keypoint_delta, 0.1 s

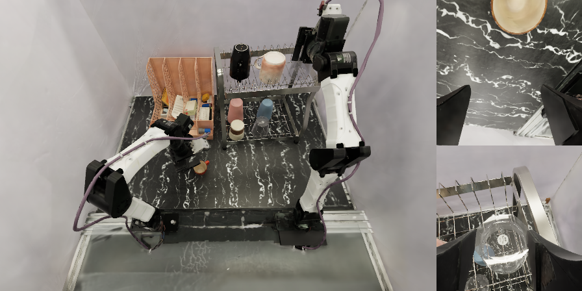R 311 413 640, 15 29 94, 99 -1 -16, 63. L -181 728 354, 14 99 5, 35 0 -94, 88. Camera 849, -2 86 51, 100 3 0

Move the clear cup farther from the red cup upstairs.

R501503500538498494457500507 L500500500500500500500500500
